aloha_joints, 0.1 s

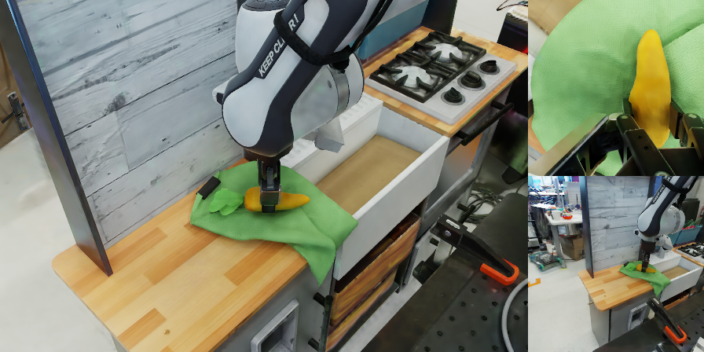R joints -13 60 5 -95 -9 154 -50, 636 -82 34, -1 0 -100, -75 66 1, 31. Camera 197 341 664, 53 -50 -69, -68 -73 0
[-0.220, 1.040, 0.090, -1.654, -0.160, 2.684, -0.866, 0.37]

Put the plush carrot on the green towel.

[-0.223, 1.059, 0.088, -1.628, -0.162, 2.684, -0.874, 0.00]
